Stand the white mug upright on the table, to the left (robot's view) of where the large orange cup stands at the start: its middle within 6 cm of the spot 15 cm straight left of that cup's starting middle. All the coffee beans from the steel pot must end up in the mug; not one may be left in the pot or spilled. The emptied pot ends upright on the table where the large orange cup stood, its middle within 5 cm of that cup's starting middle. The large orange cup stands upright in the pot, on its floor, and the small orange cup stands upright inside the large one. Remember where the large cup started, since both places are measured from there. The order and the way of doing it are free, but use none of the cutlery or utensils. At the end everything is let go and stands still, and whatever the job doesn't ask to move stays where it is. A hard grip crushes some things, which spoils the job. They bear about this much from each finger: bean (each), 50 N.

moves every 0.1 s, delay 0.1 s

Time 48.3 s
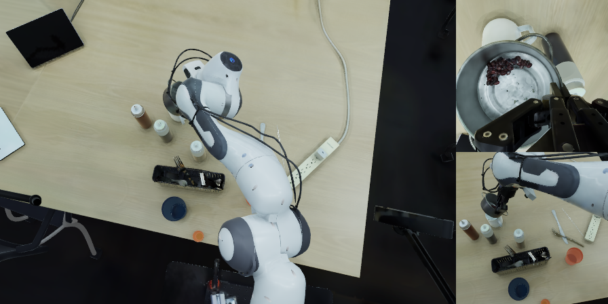C575 R455780361447584493483482403005e521697253

R463491505499509515496
R464492504500508514496
R467492503500507513496
R476492502500505510496
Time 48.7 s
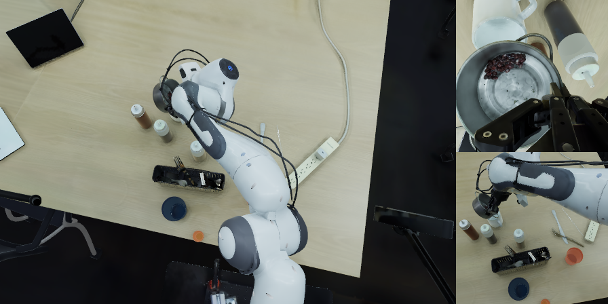C575 R445780363437578499476479405005e521699253

R481492502500504508496
R484493503500503507496
R484493503500503506496
R484493503500502506496
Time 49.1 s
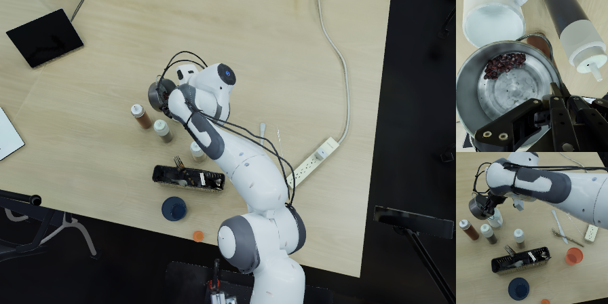C575 R441781364434575501473478406005e521701254

R484493504500502505496
R484493505500502505496
R484492506501502505496
R486491507501502505496
